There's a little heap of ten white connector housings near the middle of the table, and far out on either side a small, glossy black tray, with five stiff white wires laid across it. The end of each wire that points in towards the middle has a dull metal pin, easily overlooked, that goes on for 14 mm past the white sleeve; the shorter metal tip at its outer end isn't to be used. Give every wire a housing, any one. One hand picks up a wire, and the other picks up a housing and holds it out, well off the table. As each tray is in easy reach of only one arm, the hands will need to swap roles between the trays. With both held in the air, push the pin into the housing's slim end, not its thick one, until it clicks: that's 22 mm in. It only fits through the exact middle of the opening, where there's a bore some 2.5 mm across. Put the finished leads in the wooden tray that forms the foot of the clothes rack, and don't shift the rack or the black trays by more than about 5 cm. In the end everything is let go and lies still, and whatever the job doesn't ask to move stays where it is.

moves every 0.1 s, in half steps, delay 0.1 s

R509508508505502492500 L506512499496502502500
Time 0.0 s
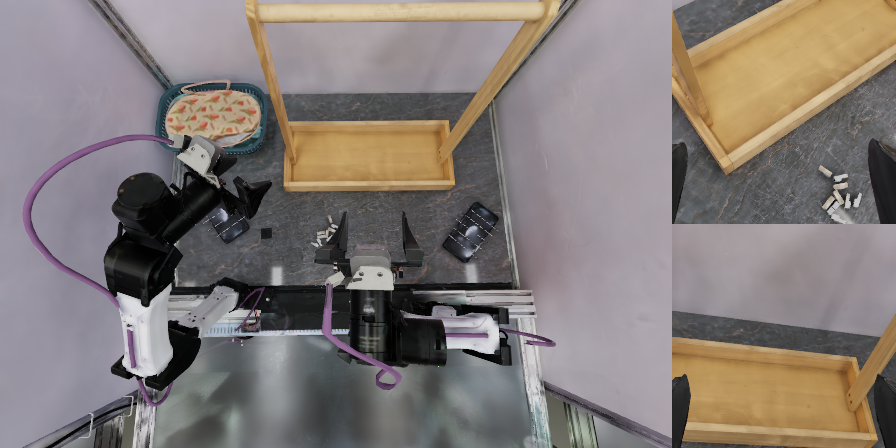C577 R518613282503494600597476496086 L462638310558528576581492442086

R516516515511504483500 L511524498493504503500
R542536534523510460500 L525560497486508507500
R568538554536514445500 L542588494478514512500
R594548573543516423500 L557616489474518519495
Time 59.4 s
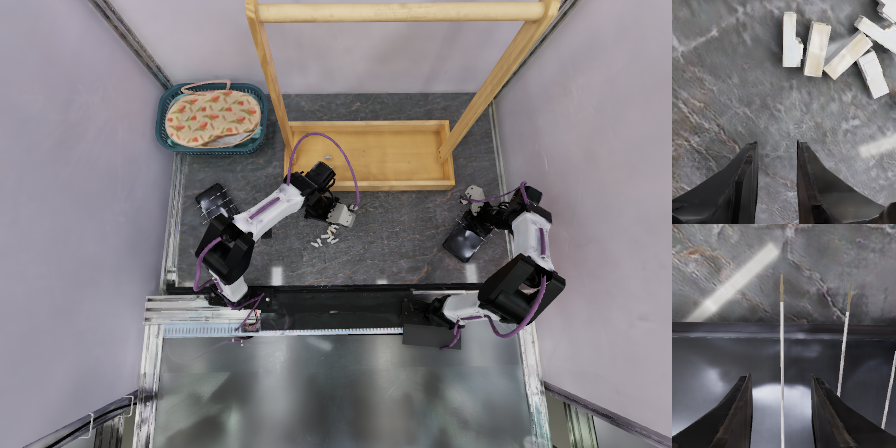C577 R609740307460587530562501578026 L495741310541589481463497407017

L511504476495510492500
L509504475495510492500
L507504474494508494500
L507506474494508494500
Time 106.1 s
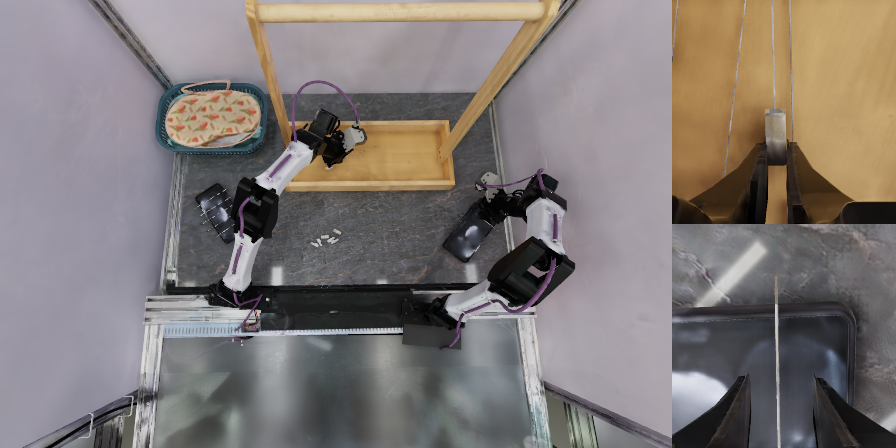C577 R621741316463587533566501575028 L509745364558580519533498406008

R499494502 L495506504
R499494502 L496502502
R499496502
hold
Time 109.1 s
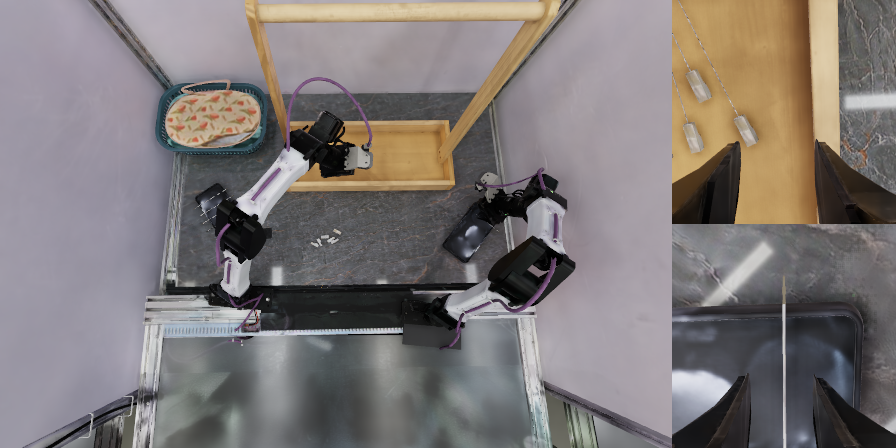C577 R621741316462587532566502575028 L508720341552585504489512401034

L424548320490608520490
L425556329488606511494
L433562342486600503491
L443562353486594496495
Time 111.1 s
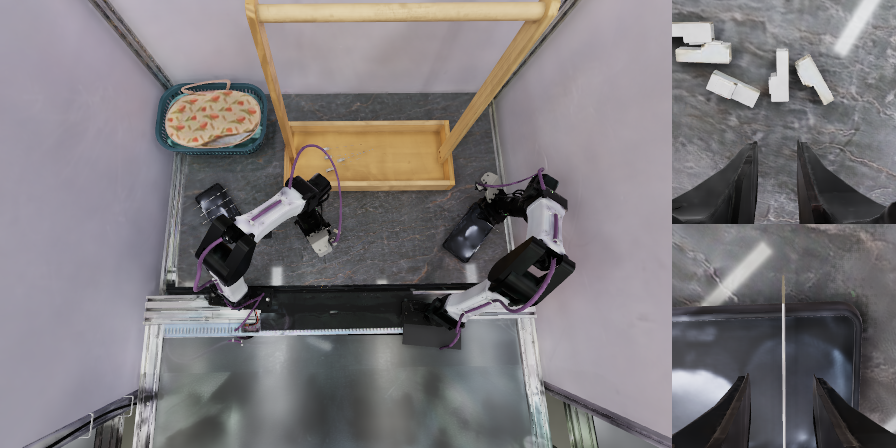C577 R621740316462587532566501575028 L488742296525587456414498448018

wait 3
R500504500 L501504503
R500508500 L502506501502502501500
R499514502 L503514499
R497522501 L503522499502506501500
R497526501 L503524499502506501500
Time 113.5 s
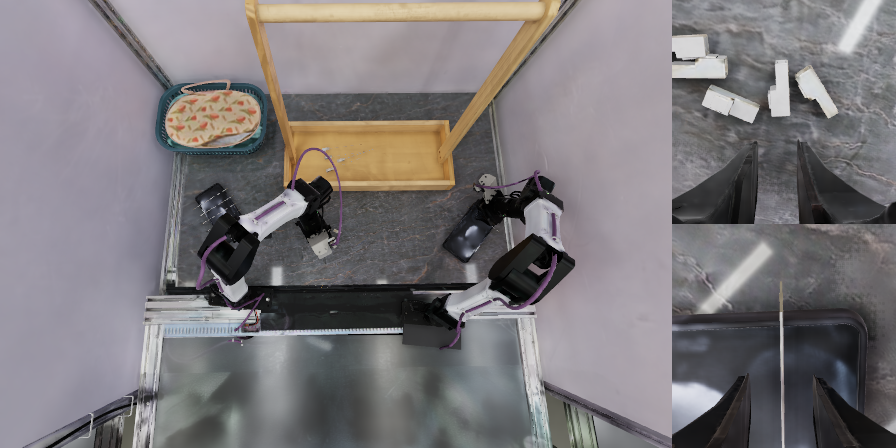C577 R621744316462587532567502575028 L489745296524587456413499451018

R500506500 L497506501
R500508500 L500508500
R500512500 L500512500
R500516500 L500514500
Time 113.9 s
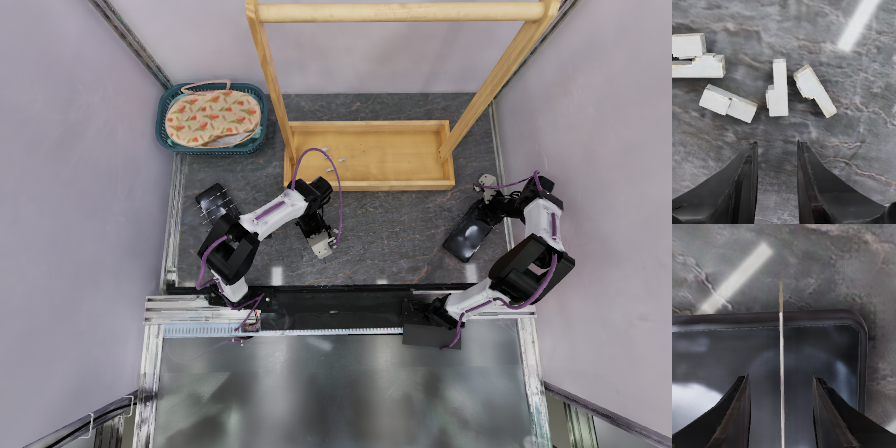C577 R621744316462587532567502575028 L489746296523587456413499451018

R500516500 L500514500
R500516500 L501512498
R500514500 L505508496
R502510501 L508506491
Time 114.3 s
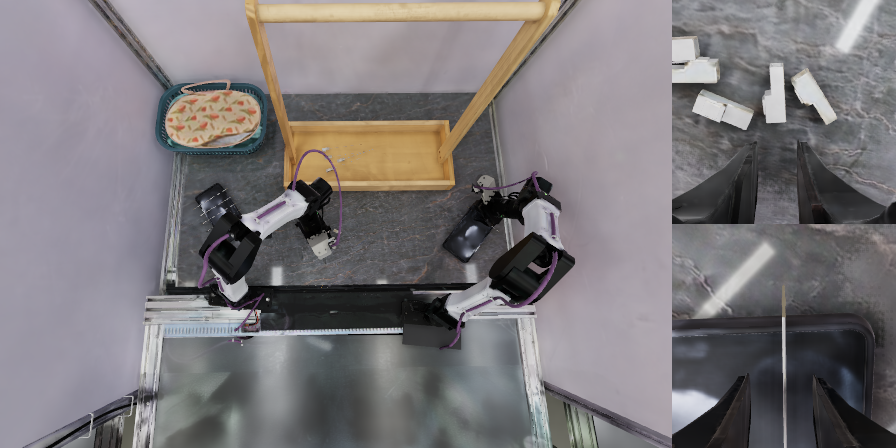C577 R621746316461587532567502575028 L488748295523587456413498451018

R502506501 L509504487
R502504501 L510502485
L510498485
L510496488
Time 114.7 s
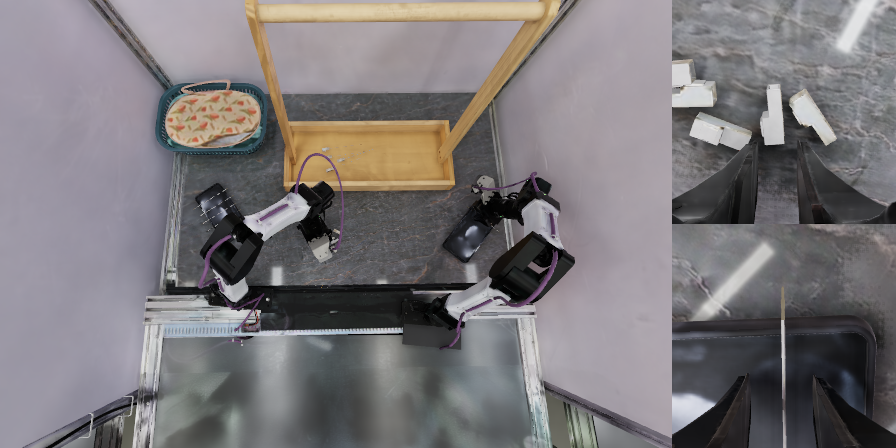C577 R621747316462587532567502574028 L489749293522587455412498453018

L511496486
L511498486
L510498485
L508498488
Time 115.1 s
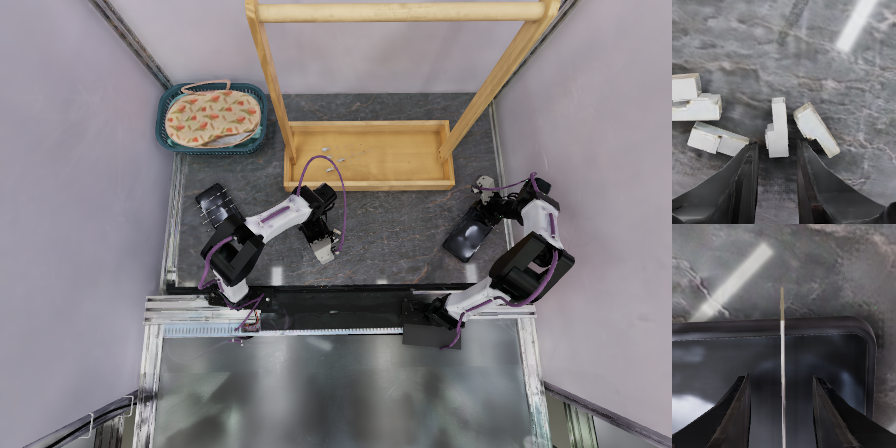C577 R621747316462587532567502574028 L491749292522587456412498453017

L504498491
L503498492
L503498492
L503498492
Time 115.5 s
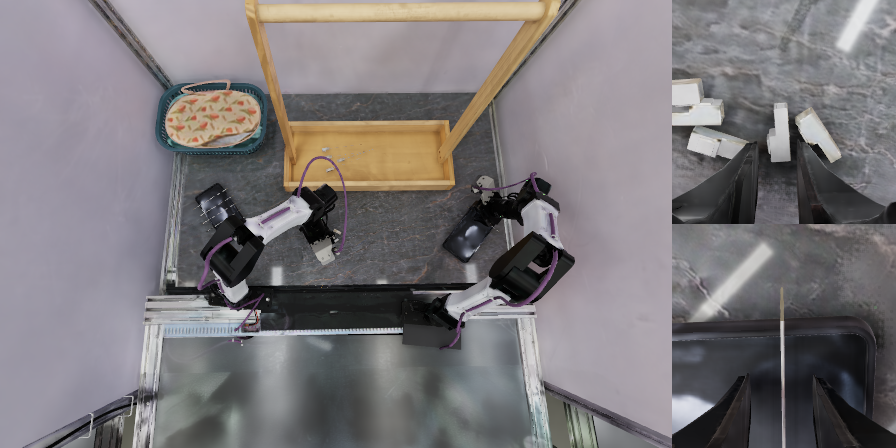C577 R621747316462587532567502574028 L491749292522587456412498452017

L503498492
L503498492
L502498494
L501498496
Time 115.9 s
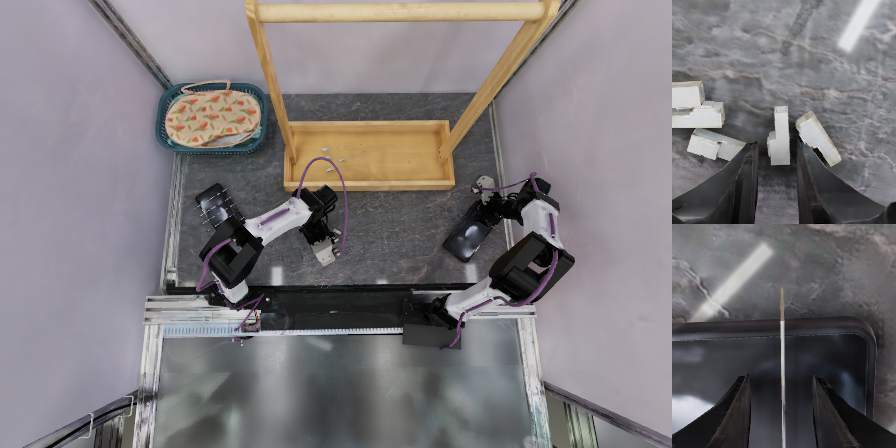C577 R621747316462587532567502574028 L491749292523587457413499452017

L501498496
L501498496
hold
hold
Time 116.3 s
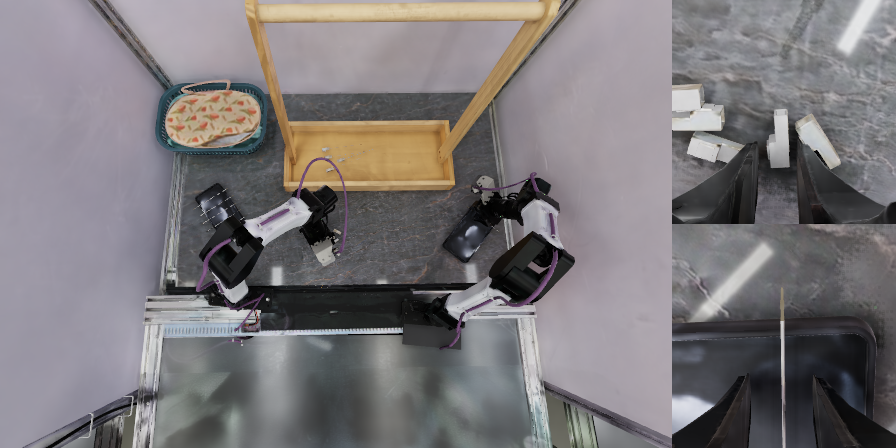C577 R621747316462587532567502574028 L491749291523587457413499451017

hold
hold
hold
R500500500500500500472 L500498500500500500483
R500500500500500500472 L500498500500500500483
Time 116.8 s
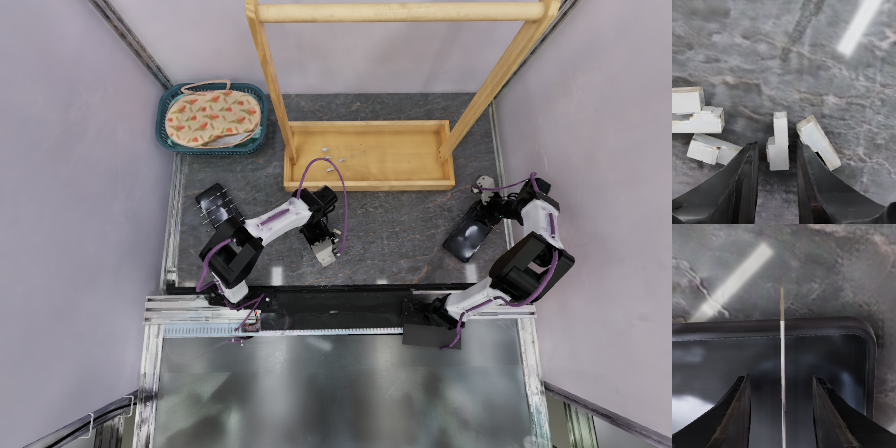C577 R621747316462587532567502574023 L491749291523587456413499451014

R500500500500500500482 L499498502500500500491
L498498503500500500493
L498500503500500500493
L499498502500500500493
R501490503504500498500 L501490506504500498493
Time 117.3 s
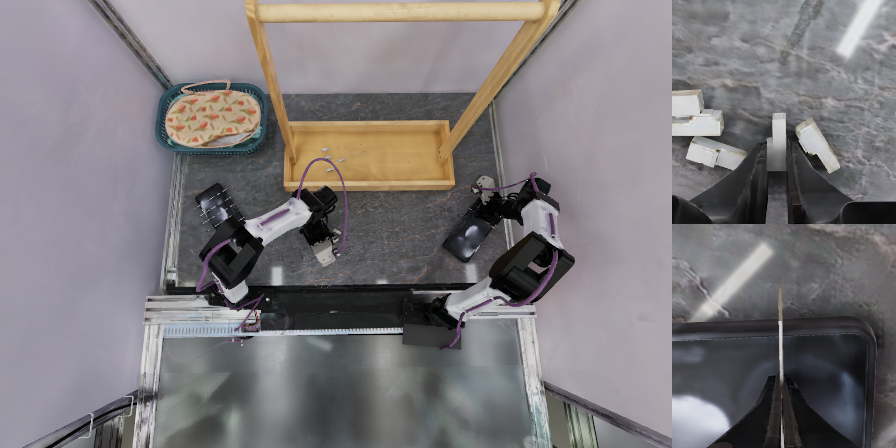C577 R621747316462587532567502574000 L491749290523587456413498451008

R502480504506500494500 L505480508506500494493
R503454507513502492500 L516454515515500484493
R502430508518502488500 L528428523522498474493
R479408503519510489500 L560400536536498452493
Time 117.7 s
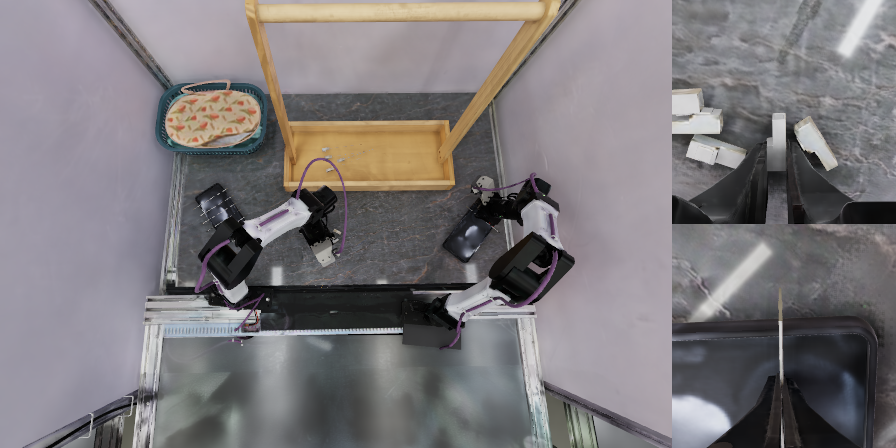C577 R621747316462587533567501575000 L491747291525587457413501451008

R460394500521516490500 L587388547542498435493
R415406480513528502500 L622390555547502416493
R385424468504536512500 L649392564549504403493
R363444454497542522500 L656402561547508402493
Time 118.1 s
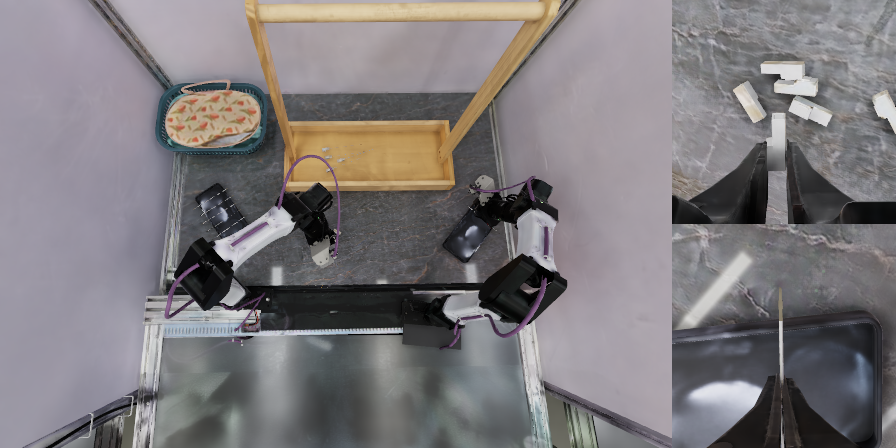C577 R615736314467585540570494571000 L498734294544585471416527453008

R355452451491546528500 L657402556545510405493
R352456449489546531500 L631408540540510421493
R351456451488546533500 L610412526534508436493
R350458448486540536500 L578428515525504454493
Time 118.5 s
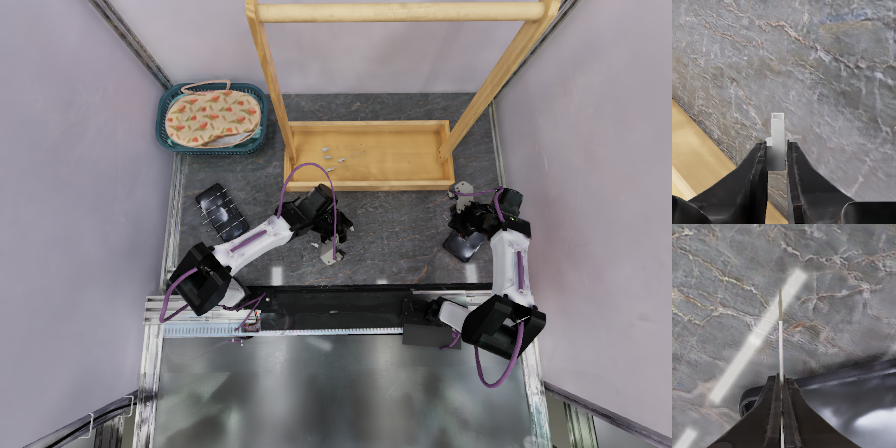C577 R592730305464584541580506560000 L516727299571567481431562463008

R350460448483538537500 L554440509518502469493
R350460448479532536500 L536450511512498477493
R347460446476526537500 L526458512512498482493
R352462452474522536500 L520462513511498483493
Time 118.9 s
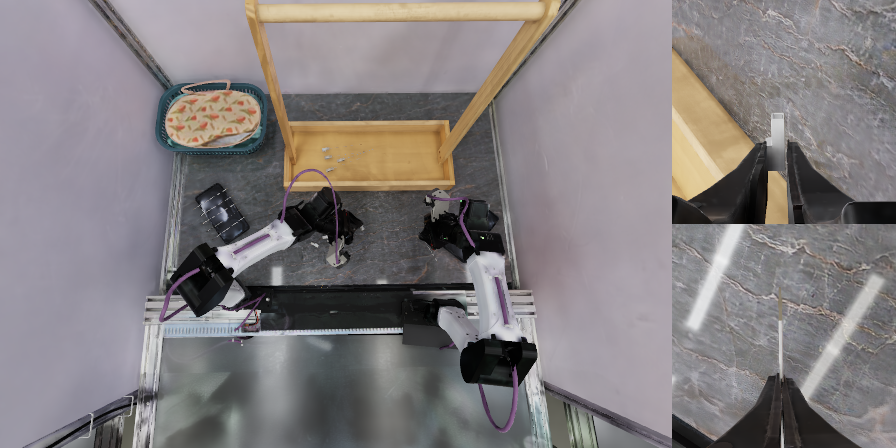C577 R567725295455581538584524550000 L523723299579559483439573469008

R361466457474520533500 L517464514510498485493
R381470478478518526500 L517462514510498485493
R396472495484518521500 L517462514510498485493
R426478519493518515500 L517464514511500486493
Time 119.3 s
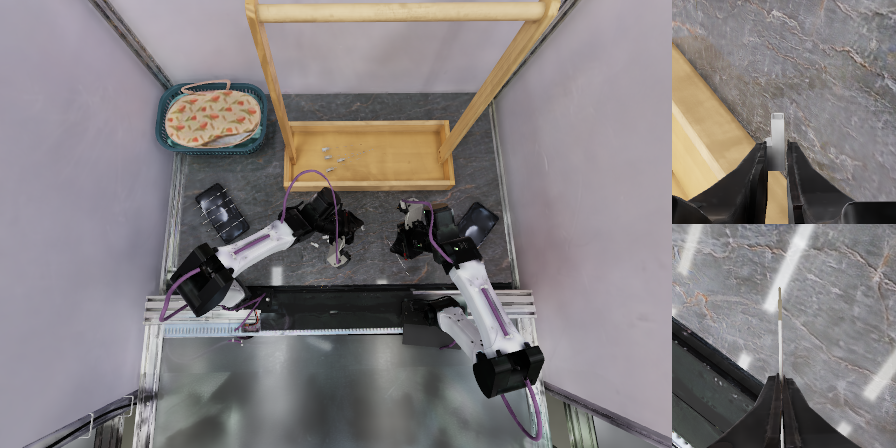C577 R542722284443578525579544542000 L524723299580558484440574469008

R443480537501516510500 L512472510509500489493
R463478545507516507500 L508482505506500494493
R469472547513512506500 L505492503
R479466544516508505500 L503498502
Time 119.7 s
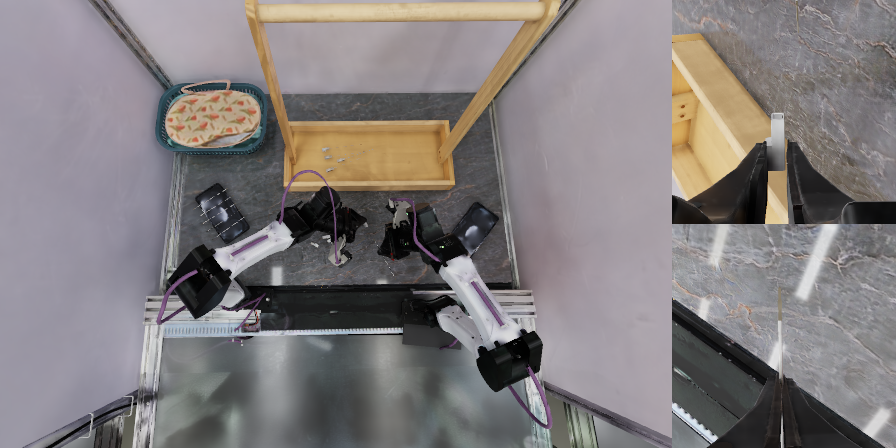C577 R535724283442579520580550534000 L526719300583554486444578472008

R484466540517506504500
R489468536517506504500
R488470533517504504500
R489470531517504504500
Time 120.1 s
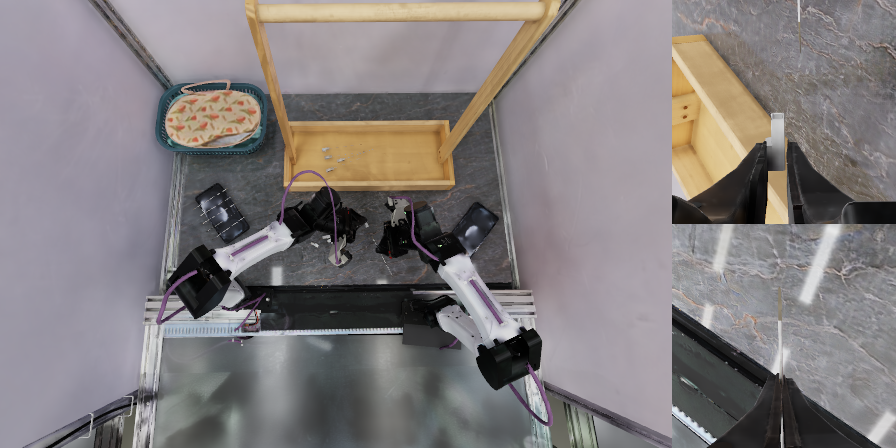C577 R534723284442579522580550533000 L526719300583554486444578472008

R489470531517502504500
R491472528515502503500
R494480520511502502500
R496490509506502502500
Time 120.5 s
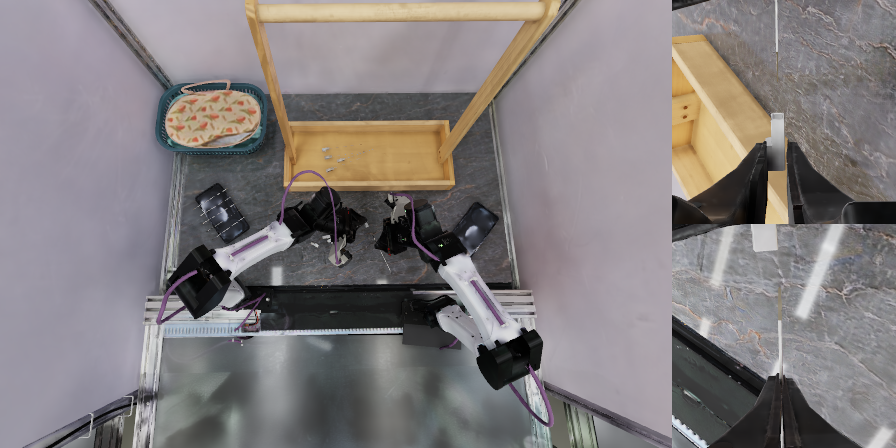C577 R533721287442577526580549534000 L526719300583554486444578472008

hold
hold
hold
R502500497
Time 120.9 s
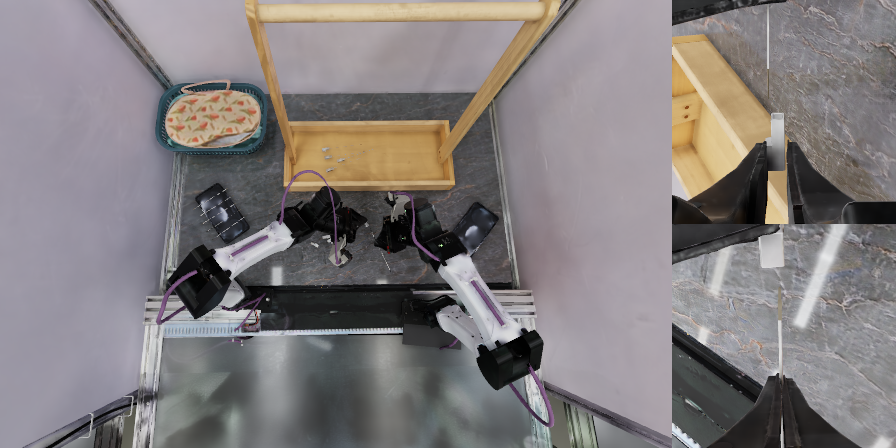C577 R532719289441576528580549535000 L526718300583554486445578472008

R502500497
R502502497 L497504501
R502504497 L497504501
R502504497 L497504501
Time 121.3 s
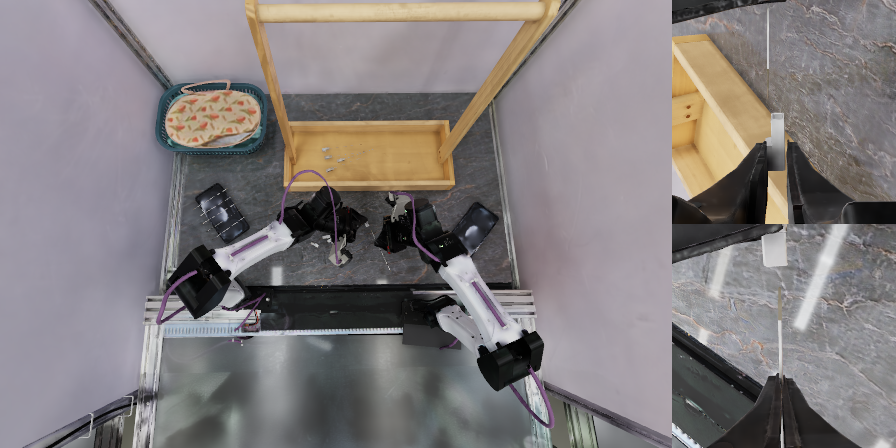C577 R532719289441576529580549535000 L526718300583554486445578472008

R502504497
R502504497
R502504497
R499502497 L502496504502500497493
R498502499 L507490507503500495493
L506492506
L507492504
L505494503
L504494505
L505494503
L505494503
L505494503
